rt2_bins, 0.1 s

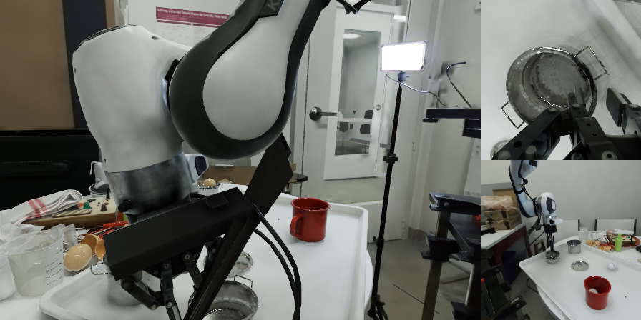R 538 197 51, -14 -17 -98, 65 73 -22, 30. Camera 345 485 323, 38 -90 -20, -92 -39 1

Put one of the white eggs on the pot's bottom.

0 132 121 137 129 127 130 87
